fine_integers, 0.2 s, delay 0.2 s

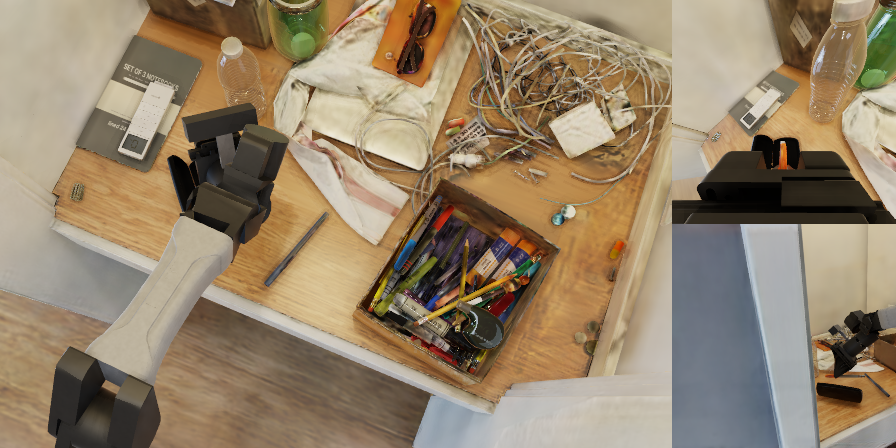R 561 116 74, 39 65 -65, 71 -66 -22, 10. Camera 360 -186 1007, 23 11 -97, 45 -89 0
56131,11569,7437,-23095,-8720,-8905,994

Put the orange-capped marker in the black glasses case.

56734,11279,7672,-23098,-8796,-9329,0
